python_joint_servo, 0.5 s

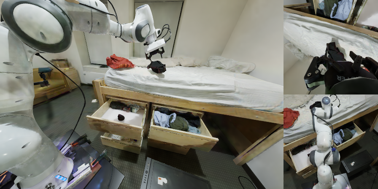R joints -3 18 -12 -75 5 132 -46, 780 -180 144, 62 -15 -77, -33 84 -43, 88. Camera 54 -431 201, 78 40 -48, 48 -87 6
arm.servo_j([-0.056, 0.311, -0.211, -1.310, 0.088, 2.303, -0.799])
arm.gripper.move(0.088)

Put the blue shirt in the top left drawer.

arm.servo_j([-0.109, 0.370, -0.307, -1.387, 0.138, 2.170, -0.413])
